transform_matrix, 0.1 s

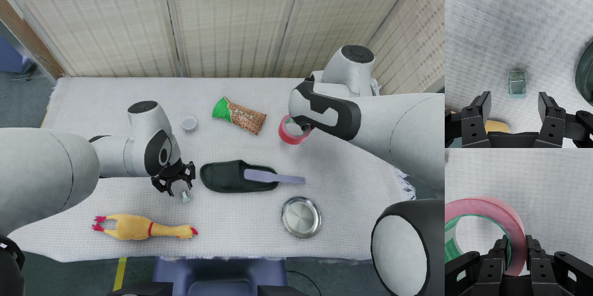R 598 -300 120, 1 -2 -100, 7 -100 2, 17. L 381 123 63, -35 -16 -92, 44 -90 -1, 50. Camera 194 -10 832, 40 0 -92, 3 -100 1
right matrix: 0.998 0.070 0.005 0.598 0.070 -0.997 -0.016 -0.300 0.004 0.016 -1.000 0.120; gripper: 0.017
left matrix: 0.828 0.437 -0.352 0.381 0.405 -0.900 -0.162 0.123 -0.388 -0.008 -0.922 0.063; gripper: 0.050

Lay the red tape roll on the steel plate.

right matrix: 0.997 0.071 0.005 0.544 0.071 -0.997 -0.006 -0.304 0.005 0.007 -1.000 0.127; gripper: 0.000
left matrix: 0.836 0.432 -0.338 0.383 0.401 -0.902 -0.161 0.121 -0.374 -0.001 -0.927 0.057
